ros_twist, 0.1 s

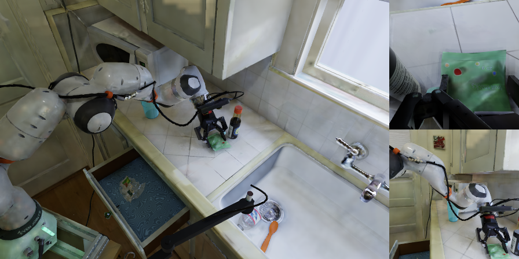R 577 -471 15, -42 -59 -69, -81 59 0, 76. Camera -113 -658 827, 64 27 -72, 40 -92 1

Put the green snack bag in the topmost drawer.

twist: {linear: {x: 0.024, y: 0.036, z: 0.097}, angular: {x: 0.00, y: 0.00, z: 0.00}}
gripper: {position: 0.076}
